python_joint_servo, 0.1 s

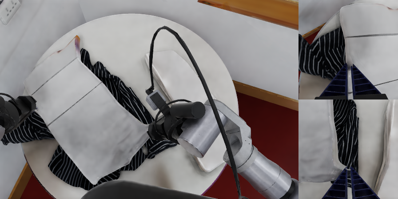R joints -43 -31 45 -107 -46 75 -76, 359 13 101, 23 46 -86, 76 -64 -14, 10. L joints 13 59 5 -118 46 63 17, 334 412 98, 47 5 -88, 72 -60 34, 10. Camera 143 -7 906, 34 6 -94, 18 -98 0
right.servo_j([-0.742, -0.540, 0.790, -1.868, -0.806, 1.302, -1.318])
right.gripper.move(0.010)
left.servo_j([0.228, 1.028, 0.083, -2.056, 0.806, 1.093, 0.288])
left.gripper.move(0.010)

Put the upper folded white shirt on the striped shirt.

right.servo_j([-0.698, -0.543, 0.811, -1.843, -0.782, 1.250, -1.352])
right.gripper.move(0.000)
left.servo_j([0.228, 0.971, 0.046, -2.031, 0.744, 1.066, 0.302])
left.gripper.move(0.000)
